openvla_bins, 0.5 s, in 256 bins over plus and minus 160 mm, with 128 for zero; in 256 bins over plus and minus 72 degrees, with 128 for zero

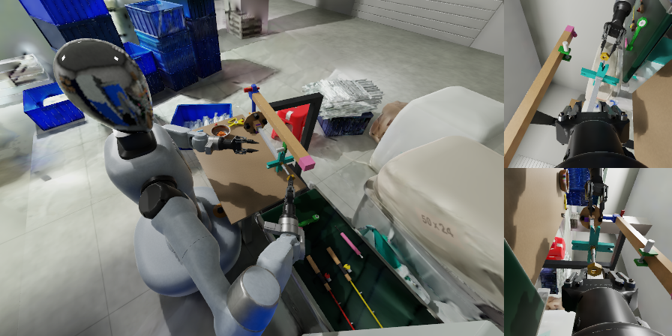R 170 54 876, 16 -80 59, -7 -60 -80, 34. L 24 -106 992, 98 11 -15, 0 84 55, 40. Camera 1304, 0 -65 -76

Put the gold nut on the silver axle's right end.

128 128 128 128 128 128 0 143 119 142 156 125 126 101
